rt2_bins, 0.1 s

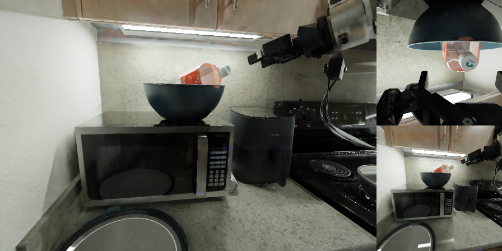R 573 102 467, 87 36 -33, -38 92 0, 88. Camera 181 494 402, 88 -43 -21, -44 -90 3

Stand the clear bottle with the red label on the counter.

0 134 134 126 128 128 128 1
